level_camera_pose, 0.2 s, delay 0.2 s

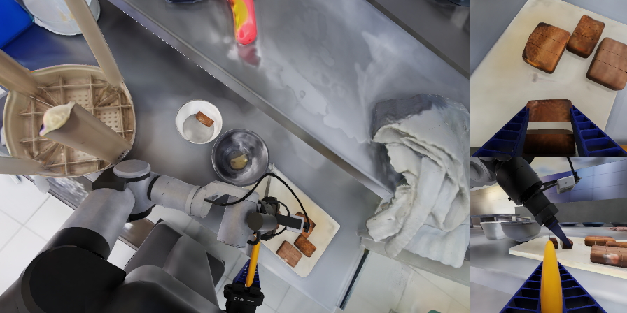R 187 726 -203, 23 -21 95, 97 0 -23, 19. L 268 729 -75, 63 76 -14, -22 0 -98, 54. Camera 760, 18 97 17, 98 -18 0
R547682199523479595597500477019 L567682231563576486478500402054

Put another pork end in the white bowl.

R547682199523479595597500477000 L567674231563576486478500402051
